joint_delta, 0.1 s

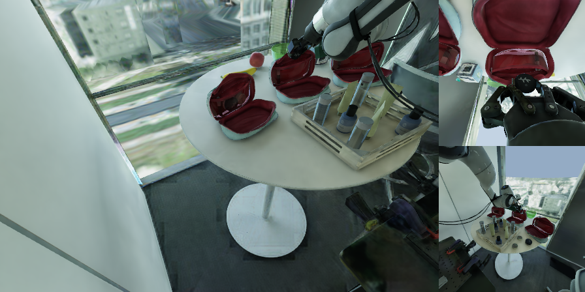R joints -10 41 3 -101 -16 184 13, 813 -73 151, 66 -5 -75, 7 100 0, 55. Camera 146 562 500, 67 -26 -70, -43 -90 -8

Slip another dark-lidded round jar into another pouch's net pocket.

R499533507547507473497460
